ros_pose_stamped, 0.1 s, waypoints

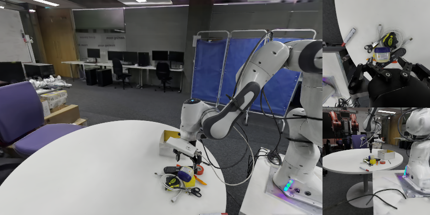R 428 312 128, -2 1 -100, 100 1 -2, 88. Camera 147 882 681, 58 -73 -37, -77 -63 4
pose: {position: {x: 0.4277, y: 0.3117, z: 0.1276}, orientation: {x: -0.702, y: -0.712, z: 0.001, w: 0.012}}
gripper: {position: 0.0876}

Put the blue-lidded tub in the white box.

pose: {position: {x: 0.4243, y: 0.3063, z: 0.1330}, orientation: {x: -0.706, y: -0.708, z: 0.002, w: 0.002}}
